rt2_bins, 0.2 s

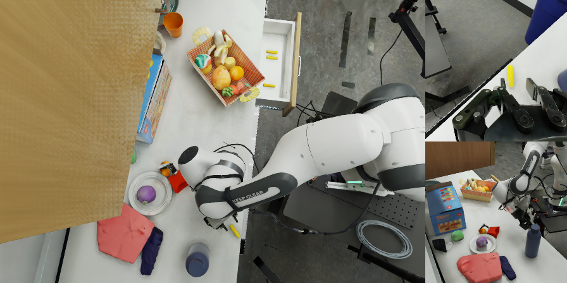R 398 408 51, -59 40 -70, 48 87 8, 42. Camera 496 343 995, 8 -18 -98, -91 -41 0

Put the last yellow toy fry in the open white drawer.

0 126 130 125 128 128 129 136
